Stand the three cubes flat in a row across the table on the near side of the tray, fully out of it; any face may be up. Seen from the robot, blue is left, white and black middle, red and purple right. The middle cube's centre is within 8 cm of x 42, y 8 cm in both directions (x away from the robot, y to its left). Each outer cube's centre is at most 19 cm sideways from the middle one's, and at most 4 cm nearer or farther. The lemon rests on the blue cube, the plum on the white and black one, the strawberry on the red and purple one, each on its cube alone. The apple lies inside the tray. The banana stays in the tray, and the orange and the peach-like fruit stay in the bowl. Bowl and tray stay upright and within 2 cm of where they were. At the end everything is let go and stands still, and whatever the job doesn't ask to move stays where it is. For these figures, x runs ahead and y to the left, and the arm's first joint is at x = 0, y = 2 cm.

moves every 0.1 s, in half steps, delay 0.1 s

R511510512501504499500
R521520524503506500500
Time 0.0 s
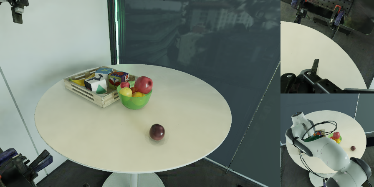C528 R405514369503596472403509523088e386434271

R539534543507512498500
R554546556508518497500
R550542550507518498500
R553544552505520497500
R556544558508522497500
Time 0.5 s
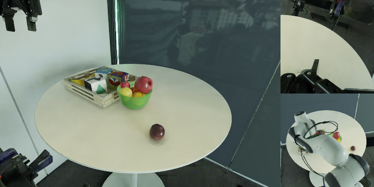C528 R410521376500597475405508530088e388434276

R560546565510522495500
R565546569511524494500
R566548570511524494500
R566548573510524495500
R550532555507518495500
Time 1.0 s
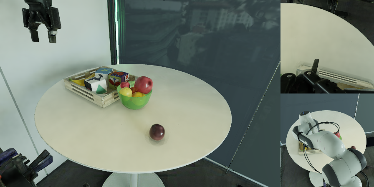C528 R420530386498598482410506543088e393434284

R550532555505518494500
R553534561507520495500
R559540569508522494500
R548532554507516495500
R551536554507518495500
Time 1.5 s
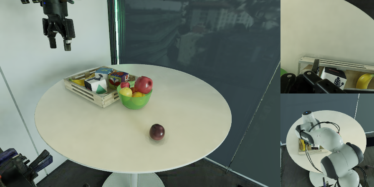C528 R428538395498599487415505553088e398436292

R553540558507520495500
R559546566510522495500
R550534552507516495500
R551540554507518495500
R553544558507520495500
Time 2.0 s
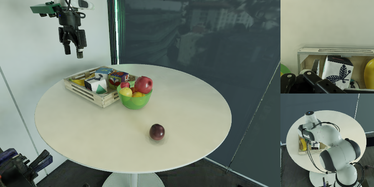C528 R436547404498600493422503563088e404439301

R556546561508520494500
R545536548507516495500
R541534544505514497500
R536530540504512496500
R535526536504512496500
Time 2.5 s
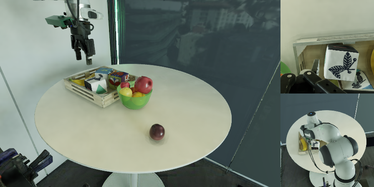C528 R442555412498600497428501570088e408442308

R532524534504510496500
R530520529503508497500
R526516525503506497500
R525514523501506496500
R522512520501506496500
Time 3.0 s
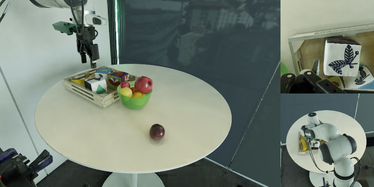C528 R445559415498600499431500572088e411444312

R522512520501504496500
R522514520
R519510517
R518504513
R516500512
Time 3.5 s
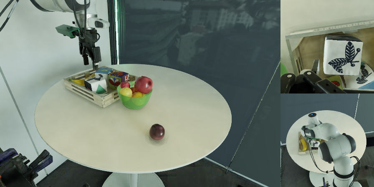C528 R446562416498600499432500573088e412445314

R515496510
R515496510
R515498508
R512498508
R509500505
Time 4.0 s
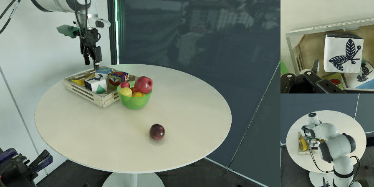C528 R448562417500600499432500573088e412446314

R504500504
hold
hold
hold
hold
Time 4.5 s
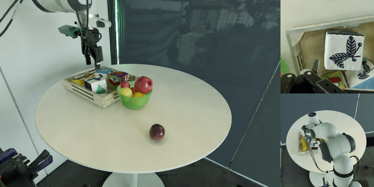C528 R448562418500600499432500574088e413446315

R500518500500502500500
R500536503
R500560506500504500500
R500574506500506500500
R500564503
R500556500
R499546499
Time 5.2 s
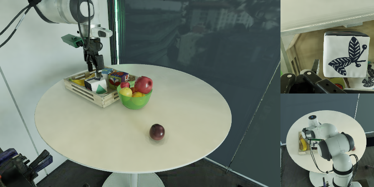C528 R449572419500600499434500575088e415450319

R497532497
R496528496
R496526496
R496524496
R494520495
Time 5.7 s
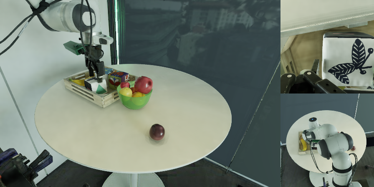C528 R449578420499600499435500576088e417452322

R495518493
R495518493
R495518493
R495520493
R495516493
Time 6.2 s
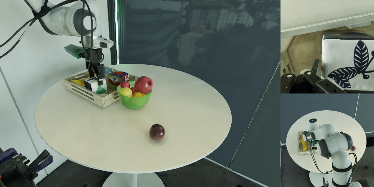C528 R449581420499600499435500576088e418453323

R495510493
R495504493
R495500493
R495500493
R495500493
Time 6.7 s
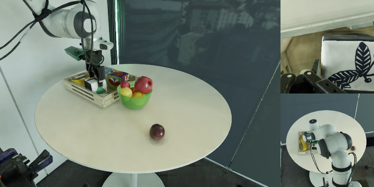C528 R449583420500600499435500576088e418454324

R498498493
R500496494
R500494494
R498492496
R500494497
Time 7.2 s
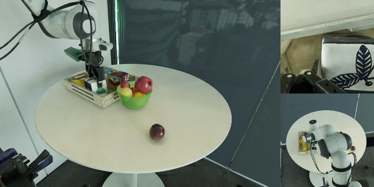C528 R449583419500600499435500576088e417454324

R499496499
hold
hold
hold
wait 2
R500500500500500500460
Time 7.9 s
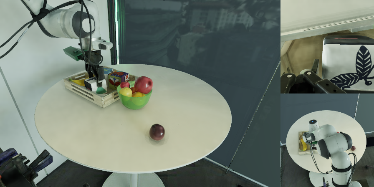C528 R448583419500600500435501576088e417453323

R500500500500500500460
R500500500500500500460
R500500500500502500460
R500502500500502500460
R500502500500500500460
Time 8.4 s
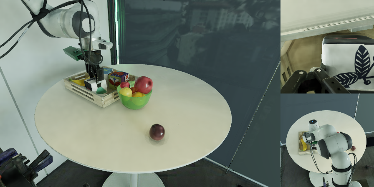C528 R448583419500600500435500576068e417453323

R500502500500500500460
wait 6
R499482501
R500464503
R499430499500496500490
R498400493499494501490
R491382462497488503490
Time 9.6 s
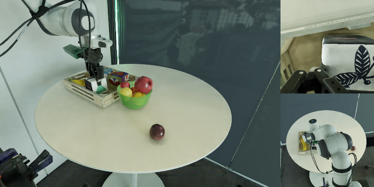C528 R449579419501600500435500576068e416452321

R484374434497482503490
R476408409499480504490
R470442390497480506490
R466472382497482506490
R466492382499482507490
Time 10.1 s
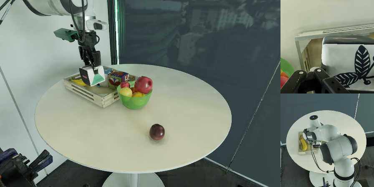C528 R448563409503600500429502571068e410443309

R467498387500482506490
R470502393503482505490
R473510398504482504490
R475518402504482504490
R475524405504484504490
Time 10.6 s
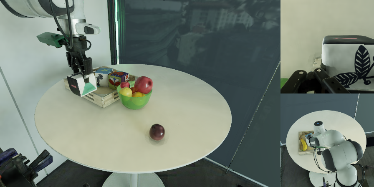C528 R443565389501600497423503564068e404437297

R478538419504484504490
R485544436506484503490
R490544451506486503490
R495532469506490503490
R501526484503492503490
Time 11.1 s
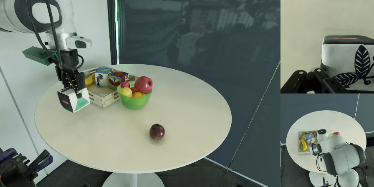C528 R439575375501600498418502558068e401436292

R504524496503492503490
R504524501503492503490
R506526505503492503490
R507524507503494503490
R509522508503494503490
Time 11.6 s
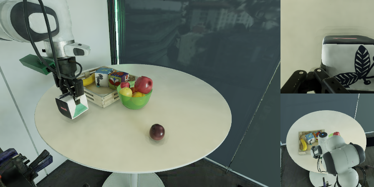C528 R438579373501600498417502556068e402436293

R510520506503494503490
R510520506
R510522506
R510516506
R512510508
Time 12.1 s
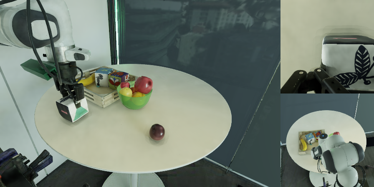C528 R438582373501600499417501556068e403437295

R512506508
R512502508
R512502508
R512502508
R509502508
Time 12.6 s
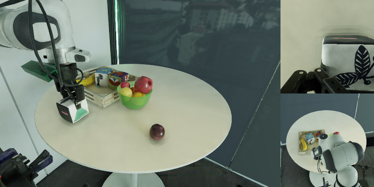C528 R439583373500600499416501555068e404437296

R506502508
R502500510
R500500508
R497500506
R497500503
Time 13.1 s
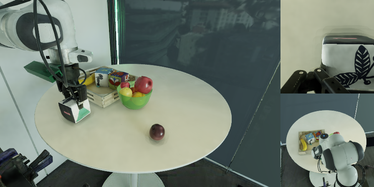C528 R440584374500600500416500554068e405437297

R496498502
R497498500
R496498499
hold
hold
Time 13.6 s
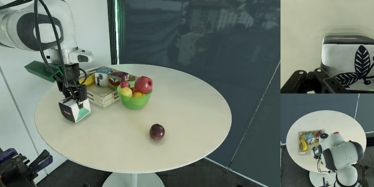C528 R440584374500600500416500554068e405437297

hold
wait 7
R500498497499500499520
R500498497499500499520
R500478497499500499520
R501456499500502500513
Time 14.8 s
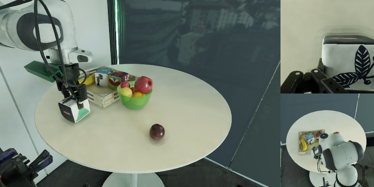C528 R439584374500600500416500554080e404437297

R503422505500510500500
R504394514501518499500
R506386538501532499500
R511390560501544499500
R512416580501548499500
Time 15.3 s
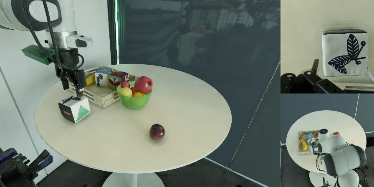C528 R440568377500600500423500563088e400435290

R515442591500548500500
R515470583499542501500
R518488588497542503500
R521498597496542502500
R522504592496538502500
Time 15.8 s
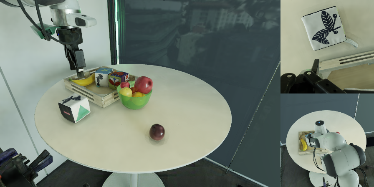C528 R442557391500600501442499582088e401436293

R524508599496538499500
R526510603496542499500
R522510595496538499500
R521512599496538499500
R523514604496540499500
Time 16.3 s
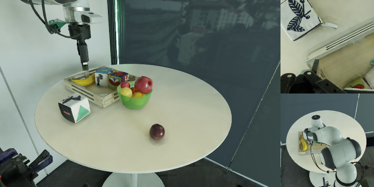C528 R444556405499600501461498592088e406439302

R524516596494538497500
R526518601494538497500
R527520605496540496500
R527520596496538496500
R530524599496540496500
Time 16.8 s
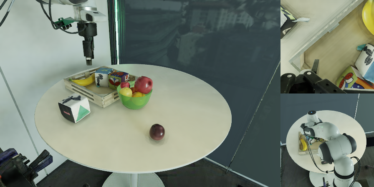C528 R446556422498600501486498599088e412446315

R530524602496542496500
R530524596496538496500
R528528592496534496500
R527530581494530495500
R525530571495526493500
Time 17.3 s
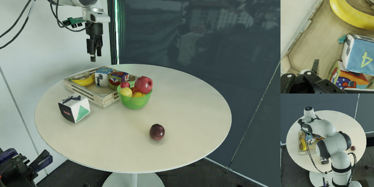C528 R449557436497600501508499600088e416454325

R522528562495522493500
R520526553495518493500
R516522539495514493500
R516522533495510493500
R514524529495510493500
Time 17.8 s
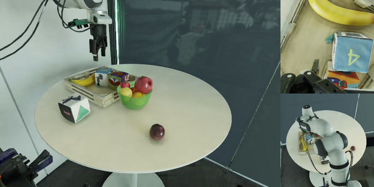C528 R450559443496600501517500599088e417460331

R514526526497508492500
R513530528497508492500
R513530528497508492500
R513528525498508493500
R512524519495506493500
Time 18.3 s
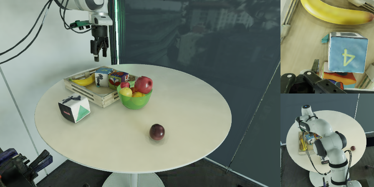C528 R451560446497600501521500598088e418463334

R512520513495504493500
R511518512497504492500
R509516511498502493500
R508516509498502493500
R508516509497502495500
